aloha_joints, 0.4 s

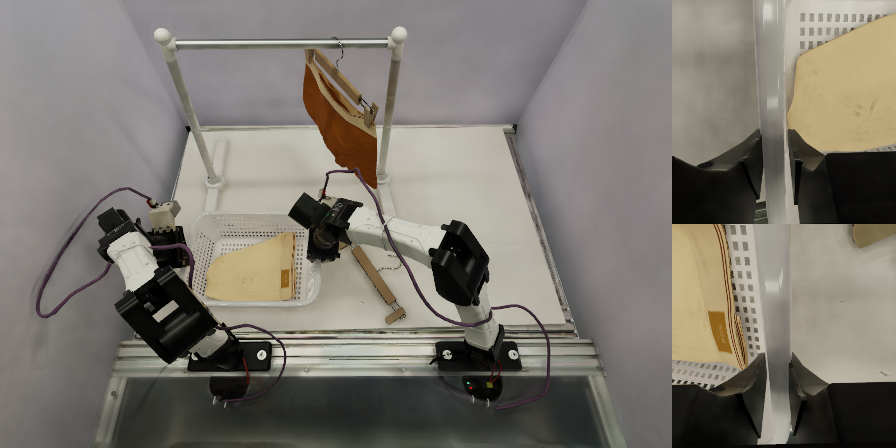R joints 59 118 99 -51 8 61, 231 94 94, 28 21 -94, -2 -97 -22, 17. L joints 43 78 54 -51 28 36, 222 429 101, 48 -20 -86, 0 -97 23, 17. Camera -169 39 971, 50 1 -87, 0 -100 -1
[0.746, 1.368, 0.937, -0.888, 0.494, 0.625, 0.20, 1.026, 2.063, 1.724, -0.894, 0.136, 1.059, 0.20]

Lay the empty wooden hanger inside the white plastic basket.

[0.747, 1.421, 0.895, -0.861, 0.540, 0.668, 0.58, 1.021, 2.066, 1.698, -0.881, 0.063, 1.075, 0.58]
